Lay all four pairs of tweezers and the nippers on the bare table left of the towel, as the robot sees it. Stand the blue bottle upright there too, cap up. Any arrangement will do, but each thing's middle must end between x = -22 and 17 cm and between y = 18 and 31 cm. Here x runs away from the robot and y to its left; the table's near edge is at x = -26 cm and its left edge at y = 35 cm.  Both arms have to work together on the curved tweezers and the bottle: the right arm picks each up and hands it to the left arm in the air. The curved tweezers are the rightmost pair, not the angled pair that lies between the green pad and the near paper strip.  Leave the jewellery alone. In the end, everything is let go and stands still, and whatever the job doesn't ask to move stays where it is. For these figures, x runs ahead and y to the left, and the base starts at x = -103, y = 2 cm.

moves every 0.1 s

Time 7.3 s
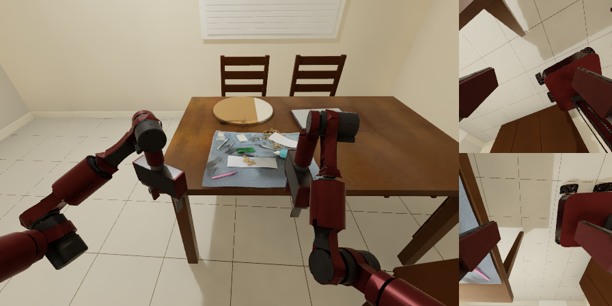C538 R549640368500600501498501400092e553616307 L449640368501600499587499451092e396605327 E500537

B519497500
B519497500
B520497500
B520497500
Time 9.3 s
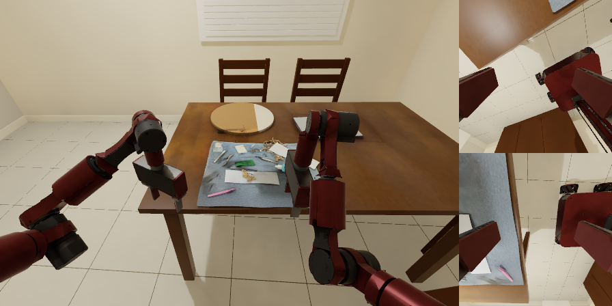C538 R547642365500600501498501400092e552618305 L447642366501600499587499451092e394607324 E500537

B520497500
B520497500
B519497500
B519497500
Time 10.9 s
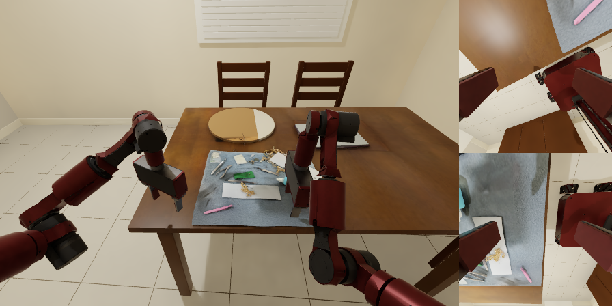C538 R544639360500600501496501400092e548614299 L445639363501600499586499449092e391604322 E500537

B520497500
B519497500
B519498500
B519498500
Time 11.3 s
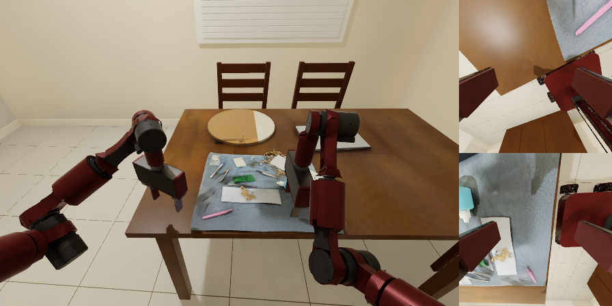C538 R544641365500600501497501400092e549617304 L445641366501600499587499450092e391606325 E500537

B520498500
B520497500
B520497500
B520497500
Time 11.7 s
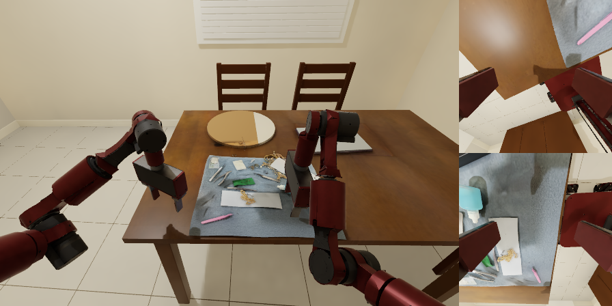C538 R548642366500600501497501400092e553617305 L449642367501600499587499450092e395607326 E500537

B519497500
B519497500
B519497500
B520497500
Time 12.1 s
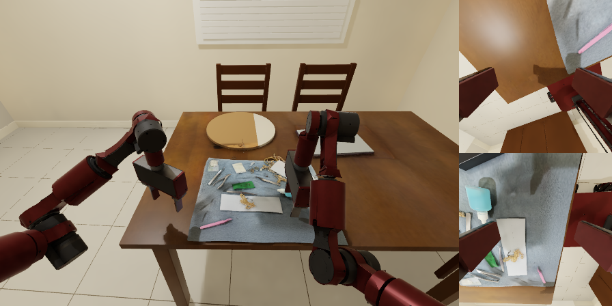C538 R552641365500600501498501400092e556617304 L452641366501600499587499451092e399606324 E500537

B520498500
B520498500
B520498500
B520497500
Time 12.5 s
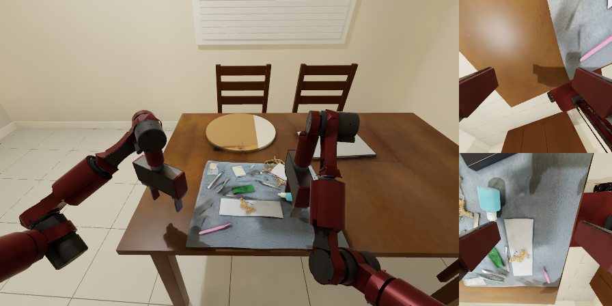C538 R553641365500600501498501400092e558617304 L454641365501600499587499451092e400606324 E500537

B520497500
B519497500
B519497500
B519497500
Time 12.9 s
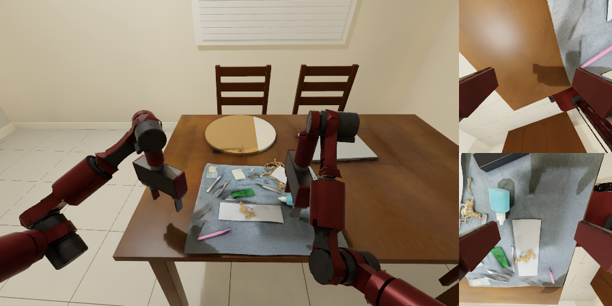C538 R550641362500600501499501400092e556616302 L451641362501600499587499452092e398606320 E500537

B519497500
B520497500
B520497500
B520497500
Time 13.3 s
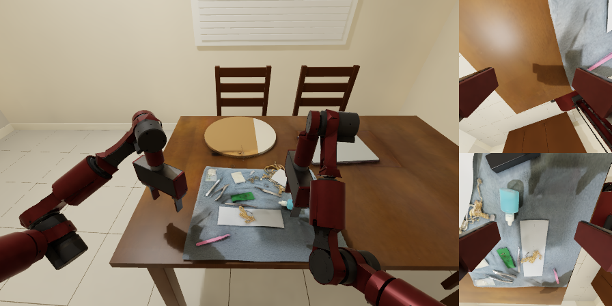C538 R546635363500600501497501400092e550610302 L447635365501600499586499450092e393600324 E500537

B520498500
B520498500
B520498500
B520497500
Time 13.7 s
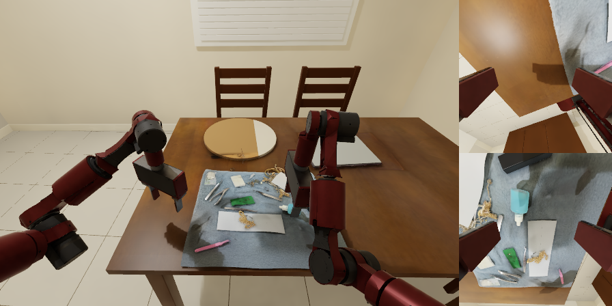C538 R549641368500600501497501400092e553617308 L449641370501600499587499450092e396606329 E500537

B519497500
B519497500
B519497500
B519497500
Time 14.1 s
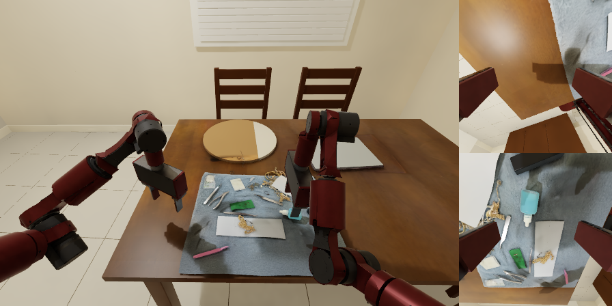C538 R547641365500600501498501400092e552617304 L448641365501600499587499451092e394606323 E500537

B520497500
B520497500
B520498500
B520498500
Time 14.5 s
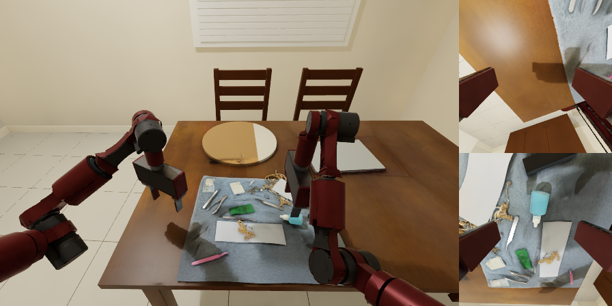C538 R549641365500600501498501400092e554617305 L450641366501600499587499450092e397606325 E500537

B520498500
B519497500
B519497500
B519497500
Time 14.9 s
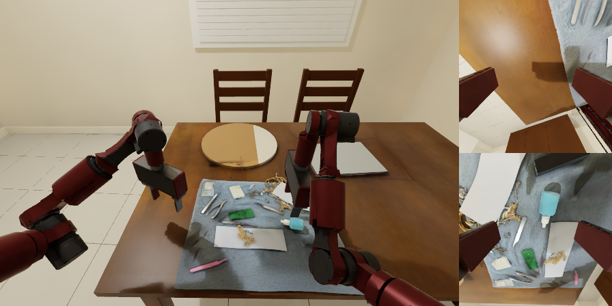C538 R551645361500600501498501400092e556621301 L451646362501600499587499451092e398611320 E500537

B520497500
B520497500
B520497500
B520497500
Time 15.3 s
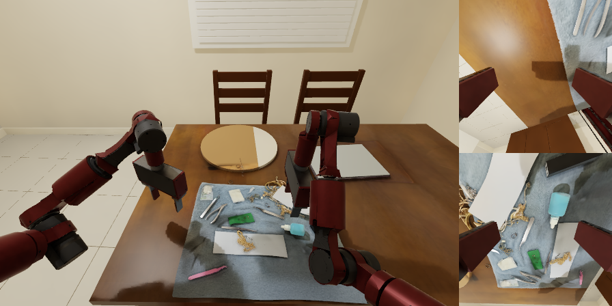C538 R546640363500600501497501400092e550616302 L447640364501600499587499450092e393605323 E500537

B519497500
B519498500
B514498500
B510499500
